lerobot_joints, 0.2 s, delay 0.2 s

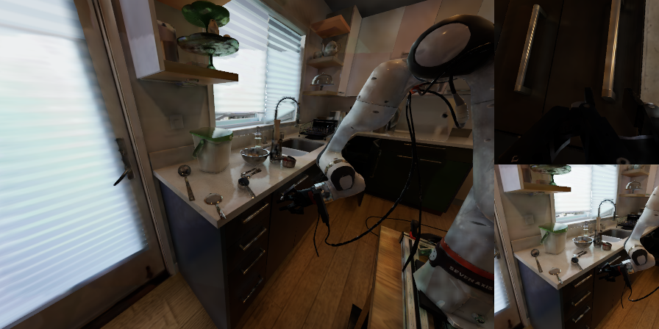R joints -14 19 1 -148 125 122 -71, 519 34 -59, 73 55 -41, 41 13 90, 36. Camera 234 582 377, 62 -69 -37, -74 -67 1
{"j1.pos": -13.6, "j2.pos": 18.5, "j3.pos": 0.7, "j4.pos": -147.6, "j5.pos": 125.0, "j6.pos": 122.0, "j7.pos": -71.2, "grip.pos": 40}

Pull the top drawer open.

{"j1.pos": -10.6, "j2.pos": 21.8, "j3.pos": 5.1, "j4.pos": -146.8, "j5.pos": 134.8, "j6.pos": 118.5, "j7.pos": -69.5, "grip.pos": 41}
